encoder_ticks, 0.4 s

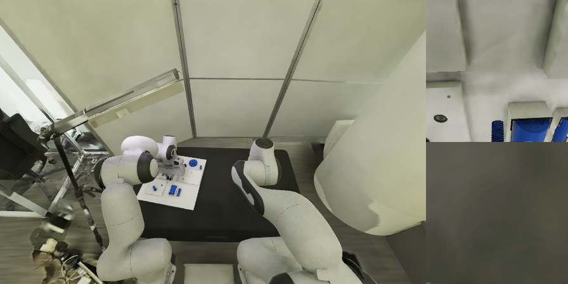R joints 1 -38 1 -159 1 121 45, 332 -240 307, 1 0 -100, 2 -100 0, 78. L joints 9 33 -12 -112 10 110 49, 484 240 71, -56 8 -82, -22 -98 5, 12. Camera -121 -32 1116, 66 -2 -75, -3 -100 0
2059,1612,2059,242,2055,3426,2563,78,2150,2429,1912,774,2164,3297,2602,12

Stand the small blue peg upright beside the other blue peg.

2059,1612,2059,242,2055,3426,2563,78,2130,2575,1955,979,2197,3009,2633,0
